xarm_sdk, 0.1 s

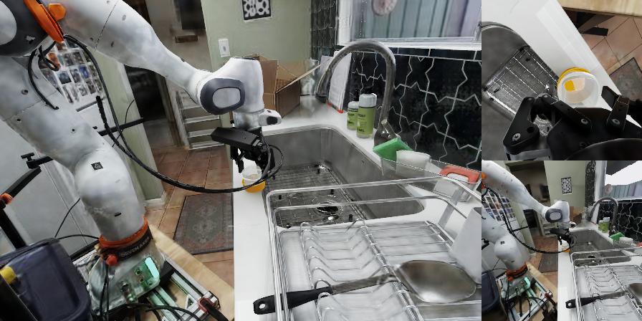R 353 -170 292, -1 4 -100, -5 100 4, 88. Camera -129 -634 676, 62 65 -44, 67 -73 -13
arm.set_servo_cartesian([353.3, -170.4, 292.2, 177.6, -0.5, -177.0])
arm.set_gripper_position(850)

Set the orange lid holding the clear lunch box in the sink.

arm.set_servo_cartesian([352.8, -170.5, 288.3, 178.0, -0.5, -176.9])
arm.set_gripper_position(848)
